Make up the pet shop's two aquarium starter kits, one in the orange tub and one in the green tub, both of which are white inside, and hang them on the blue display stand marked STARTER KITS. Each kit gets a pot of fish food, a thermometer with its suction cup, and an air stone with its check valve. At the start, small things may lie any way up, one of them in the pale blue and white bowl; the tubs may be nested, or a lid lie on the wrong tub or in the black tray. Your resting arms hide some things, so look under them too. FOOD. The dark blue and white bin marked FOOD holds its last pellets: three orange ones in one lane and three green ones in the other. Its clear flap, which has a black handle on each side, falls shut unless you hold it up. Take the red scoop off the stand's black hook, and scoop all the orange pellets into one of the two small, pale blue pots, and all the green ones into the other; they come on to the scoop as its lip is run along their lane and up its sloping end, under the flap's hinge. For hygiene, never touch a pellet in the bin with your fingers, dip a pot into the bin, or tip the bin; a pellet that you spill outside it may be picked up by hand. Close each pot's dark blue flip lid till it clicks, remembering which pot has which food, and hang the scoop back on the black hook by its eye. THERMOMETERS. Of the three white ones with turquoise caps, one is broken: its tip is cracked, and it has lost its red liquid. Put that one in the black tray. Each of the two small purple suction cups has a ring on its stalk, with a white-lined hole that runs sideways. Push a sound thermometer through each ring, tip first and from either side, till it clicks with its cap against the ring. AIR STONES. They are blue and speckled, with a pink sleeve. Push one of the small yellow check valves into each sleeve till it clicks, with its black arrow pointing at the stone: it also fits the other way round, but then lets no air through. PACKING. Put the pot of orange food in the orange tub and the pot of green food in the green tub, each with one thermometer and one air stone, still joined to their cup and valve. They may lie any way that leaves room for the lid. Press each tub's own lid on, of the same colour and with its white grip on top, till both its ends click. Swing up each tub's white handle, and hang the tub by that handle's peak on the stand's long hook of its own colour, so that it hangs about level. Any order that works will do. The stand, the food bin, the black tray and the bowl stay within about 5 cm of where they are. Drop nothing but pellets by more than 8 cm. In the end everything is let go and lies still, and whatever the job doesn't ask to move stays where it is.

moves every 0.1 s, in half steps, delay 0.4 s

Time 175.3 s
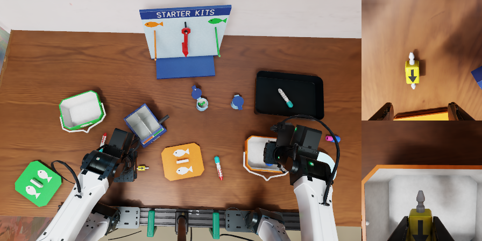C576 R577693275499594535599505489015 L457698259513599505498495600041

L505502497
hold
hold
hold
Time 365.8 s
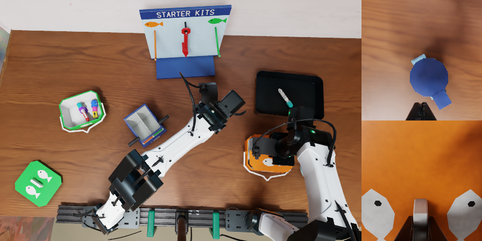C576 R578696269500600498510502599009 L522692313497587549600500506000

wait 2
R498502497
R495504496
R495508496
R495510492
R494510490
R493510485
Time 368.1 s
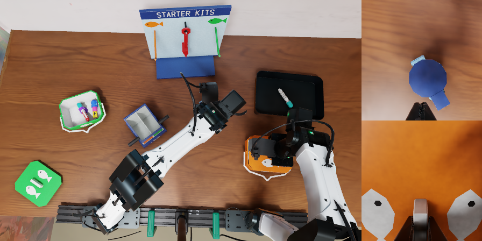C576 R578697269499600498511502599009 L522692313497587549600500507000

R495524489494500502492
R495530484491498504492
R493534481489498505492
R494528483488498503492
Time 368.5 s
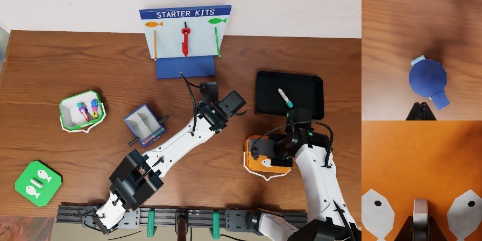C576 R578698269500600499512501599009 L522692313497587549600500507000

R496528479486498504492
R496526479486498504492
R495530477484498505492
R494532475483498504492
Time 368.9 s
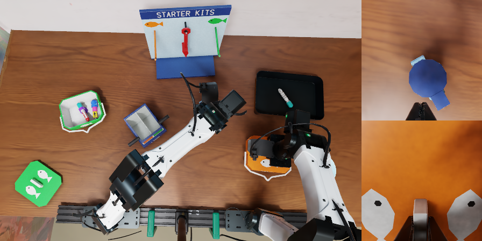C576 R578700269500600499512501599009 L522692313497587549600500507000

R492536472482498505492
R493536471482498505492
R493536471482498505492
R493536471483498506492
R493536471483498506492
R493536471483498506492
R492536472482498505492
R492536472482498505492
R493536471483498506492
R496526479486500504492 L506518506
R496516486491500504492 L512536511500502500500
R498508494496500500492 L514552515
R501500502500500500492 L511556514
L505548508
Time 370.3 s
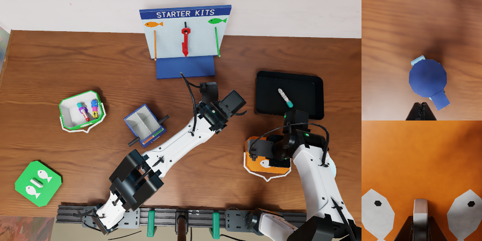C576 R578701268500600499512501599009 L522692313497587549600500507000

L499540503498504501500
L492536495495504503500
L487540487492504505500
L482546483488504508500
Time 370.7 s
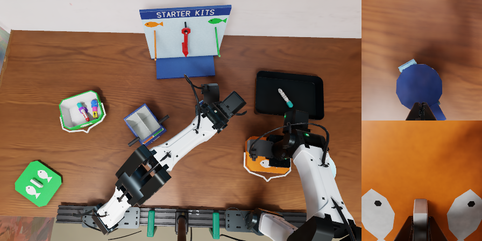C576 R578701268500600499512501599009 L525699315497587549600500506000

L482548483488504508500
L483540485490504506500
L483538485490502506500
L482540483490502506500
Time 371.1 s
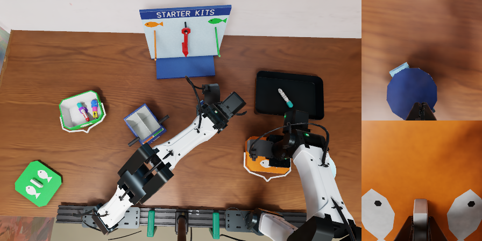C576 R578701268500600499512501599009 L526702316498587550600499506000

L482542483488502508500
L481546481488504508500
L481544481488504508500
L480544480488502508500
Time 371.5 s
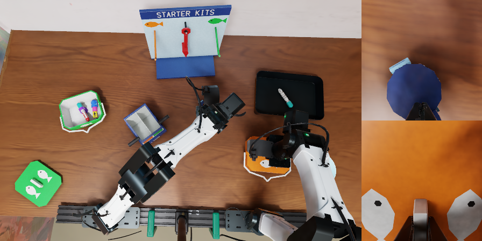C576 R578701268500600499512501599009 L525704315497587548600500506000

L480544480488502508500
L481544481488502508500
L481544481488502508500
L481544481488502508500
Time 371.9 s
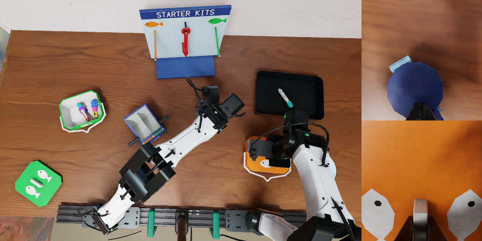C576 R578701268500600499512501599009 L525705315497588548600501505000

L481542481488502508500
L481540481488502508500
L481542481488502508500
L487524487492502505500
L490508492497502502500
L494494499500502500500
L496478505503500498500
L496478505503500498540
L498480504502500499540
L499482503502502499540
L500480504503500498527
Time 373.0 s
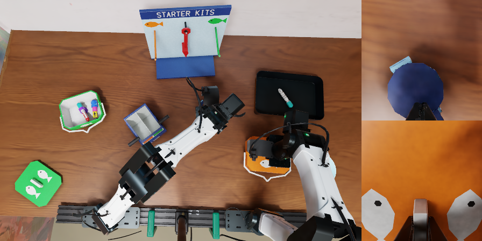C576 R578701268500600499512501599009 L525705315497588548600501505000

L500478507503500498517
L500478507
L502480506
L503478505
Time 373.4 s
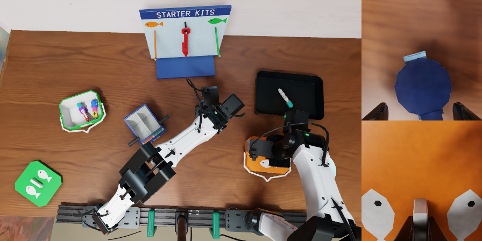C576 R578701268500600499512501599009 L525705314496588548600501505055

L503480505
L500484514
L496490524
L497498525
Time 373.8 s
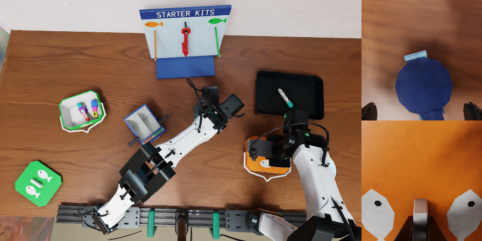C576 R578701268500600499512501599009 L525705314496588547600502505065

L497504528
L496508527
L499510520
L498518515
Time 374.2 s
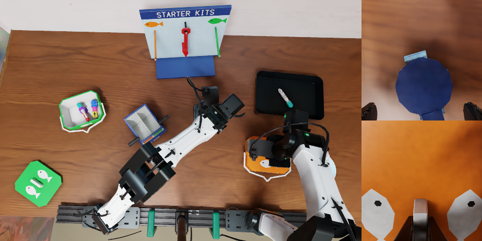C576 R578701268500600499512501599009 L525705314496588547600502504065

L500524512
L498532511
L495536508
L492538505
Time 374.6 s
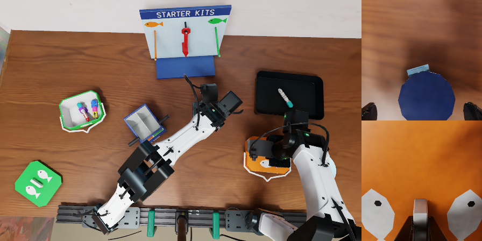C576 R578701268500600499512501599009 L524705317497587549600501504065

L489536502
L489534502
L489534502
L489534502
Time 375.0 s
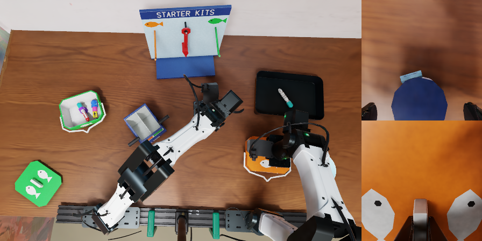C576 R578701268500600498512502599009 L525704318499586551600499504065

L488530500
L493518500
L496508498
hold
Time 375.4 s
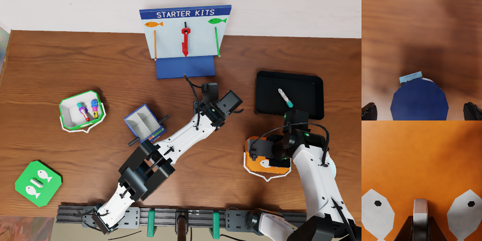C576 R578701268500600498512502599009 L525706318499586550600499504065

hold
hold
hold
hold
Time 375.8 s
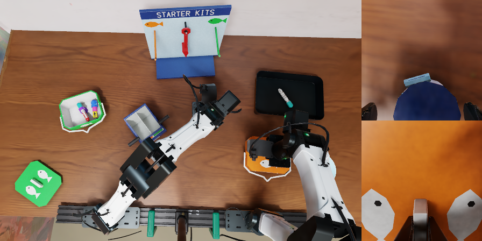C576 R578701268500600498512502599009 L524709319498587549600500505065

L503500505502500499491
L505500508502500499491
L504500507500500500460
L503498505500500500460
L504494507502500499460
L504494507502500499460
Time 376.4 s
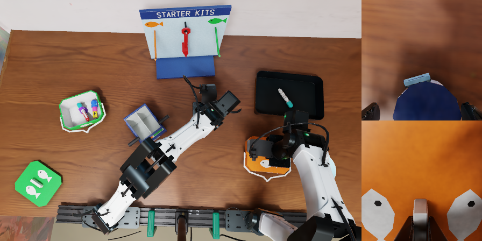C576 R578701268500600498512502599009 L524709319498587549600500505059

L504494507502500499460
R498482501 L504472502
R498464501500504500492 L502450496
R494458506502518499492 L498428494502498499490
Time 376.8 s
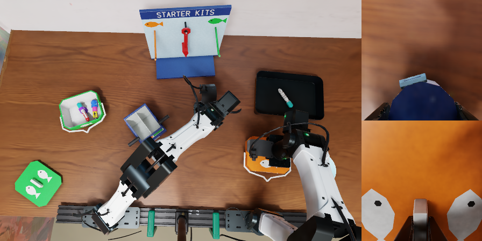C576 R578701268500600498512502599009 L524710319498587549600500504045

R494458513506530498492 L498406494504496495490
R490466518509540496492 L483390499508486490490
R486474516508546497492 L467376504515476486490
R488476515508538497492 L472382511516474485490
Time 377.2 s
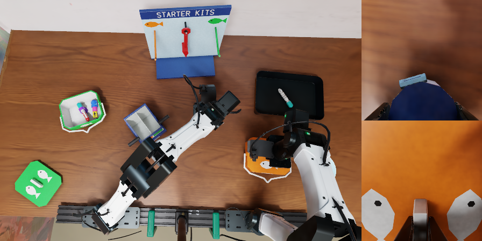C576 R577699267499600496513505599009 L522709317495588546600503504045

R490478514508540497492 L455390512517468486490
R490480514508540497492 L438406507513464491490
R490480514508538497492 L438410507513464491490
R488480515508538497492 L429410508516460492490
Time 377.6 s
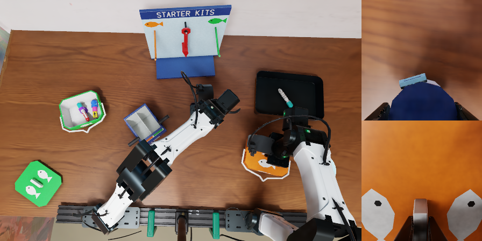C576 R576697268499600496530505595009 L518702315491590543599506508045

R488480515508540497492 L423414502516458492490
R488480515506540498492 L421422499515460493490
R488480515506542498492 L415426497514458496490
R488480515506544498492 L412428497514456496490
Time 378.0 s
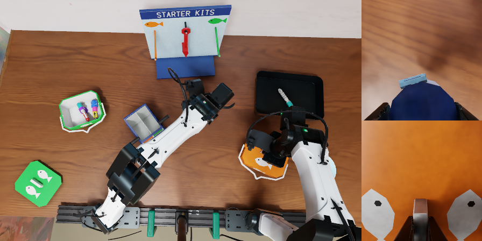C576 R574697269499600496547504588009 L510694315486590542597505523045

R489482512506540498492 L424436496514462496490
R487484513506540498492 L421438496514460496490
R487484513505542497492 L416438492513458499490
R487484513506538498492 L419440492513460499490
